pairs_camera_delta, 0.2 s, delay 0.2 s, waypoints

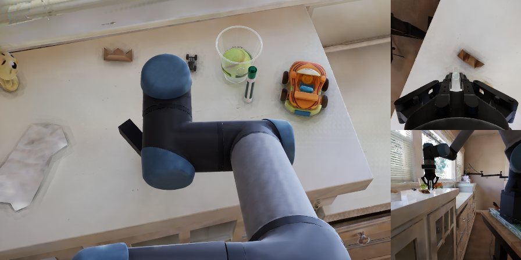R -43 52 1060, 1 46 89, -65 -67 36, 17. Camera 1004, 0 -46 -89

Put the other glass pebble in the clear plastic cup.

position x=+0 y=-8 z=-11 rotation rx=+0.2 ry=+0.0 rz=+0.2 grip=-17
